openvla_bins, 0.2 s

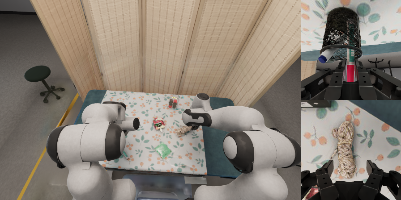R 297 187 1097, -2 64 77, 36 73 -59, 64. L -328 186 1059, -76 15 63, -36 71 -60, 15. Camera 1068, 3 -64 -77

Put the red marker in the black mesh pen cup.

128 128 127 128 128 128 191 128 129 129 128 128 128 0
